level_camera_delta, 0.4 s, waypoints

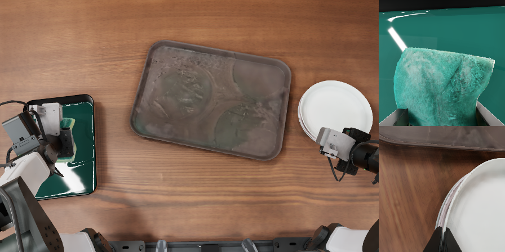R 323 866 238, -47 74 49, 34 -36 87, 3. L -355 891 267, -11 85 52, 99 6 10, 44. Camera 915, -2 95 31, 100 2 0

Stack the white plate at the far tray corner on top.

R500500500500500500528 L500500500500500500535
